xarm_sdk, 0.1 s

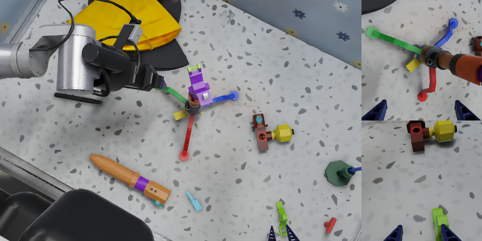R 268 -351 81, 74 50 -45, 55 -83 -2, 37. L 408 97 257, 32 -33 -89, 22 -89 41, 65. Camera 191 -101 1317, 16 9 -98, 48 -87 0
right.set_servo_cartesian([268.4, -351.4, 80.5, -177.8, -62.9, 31.6])
right.set_gripper_position(308)
left.set_servo_cartesian([408.2, 97.2, 257.3, 155.4, -12.0, 19.7])
left.set_gripper_position(536)

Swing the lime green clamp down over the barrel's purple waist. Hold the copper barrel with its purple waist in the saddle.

right.set_servo_cartesian([259.8, -385.0, 70.6, -178.8, -60.3, 34.0])
right.set_gripper_position(299)
left.set_servo_cartesian([399.5, 103.5, 244.9, 155.1, -7.7, 24.1])
left.set_gripper_position(541)
